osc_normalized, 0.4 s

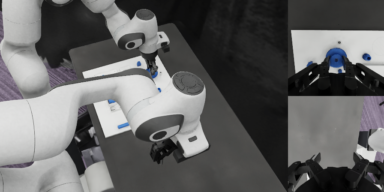R 326 -255 307, -3 -2 -100, -100 -2 3, 85. L 502 275 58, 9 0 -100, -4 -100 0, 31. Camera 86 -585 1140, 24 54 -80, 91 -41 0

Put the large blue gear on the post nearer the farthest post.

[0.000, 0.000, 0.000, 0.000, 0.000, 0.000, -1.00, 0.026, -0.001, -0.033, 0.000, 0.000, 0.000, 1.00]
